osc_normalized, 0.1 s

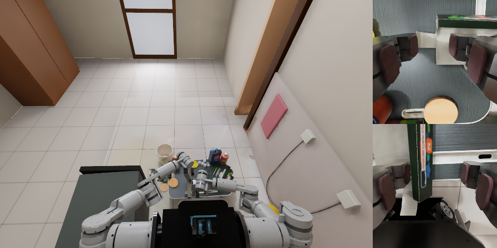R 394 -97 16, 0 -3 -100, -3 -100 3, 101. L 521 -38 53, -1 -24 -97, -100 3 0, 66. Camera -86 66 1549, 65 -3 -76, -3 -100 2

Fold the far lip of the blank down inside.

[0.000, 0.000, 0.000, 0.000, 0.000, 0.000, -0.99, -0.001, 0.002, -0.003, 0.006, -0.006, -0.002, -0.29]
